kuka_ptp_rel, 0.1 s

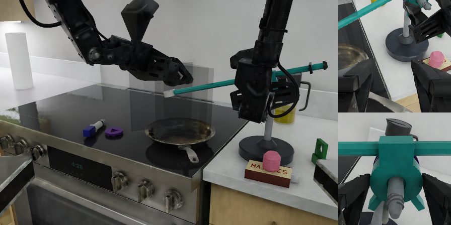R joints 28 42 38 54 -85 -24, 449 -251 202, 90 -44 -1, -42 -86 28, 58. L joints -36 13 48 24 -46 -10, 347 -21 255, 57 -76 -31, -80 -60 0, 41. Camera -290 7 397, 94 0 -33, 0 -100 0

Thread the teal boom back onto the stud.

R: PTP_REL {A1 -0.08, A2 0.04, A3 -0.07, A4 -0.11, A5 0.03, A6 -2.88}
R: GRIP(45.2)
L: GRIP(40.3)
